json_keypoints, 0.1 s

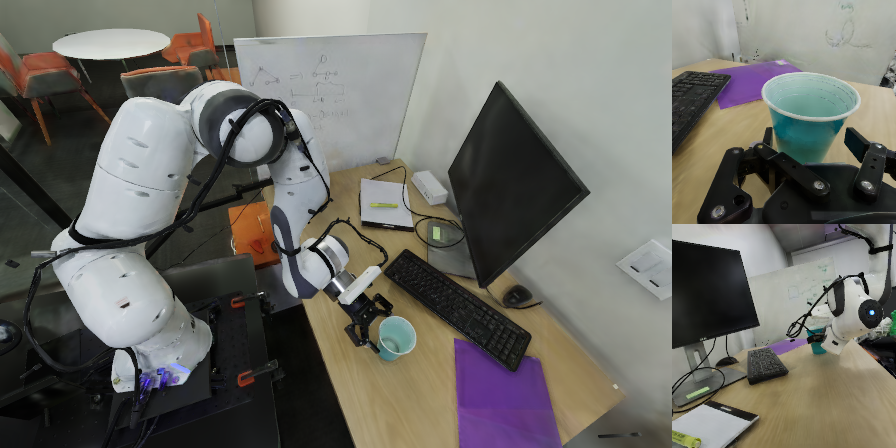R 514 -151 66, 46 -84 -30, -88 -48 0, 88. Camera 250 -332 800, 26 62 -74, 94 -32 7
{"arm": {"points": [458.7, -50.9, 101.5, 561.1, -125.4, 65.8, 466.4, -177.4, 66.0]}}

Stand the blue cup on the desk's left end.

{"arm": {"points": [469.3, -68.0, 94.6, 572.9, -140.2, 57.3, 478.7, -193.9, 57.5]}}
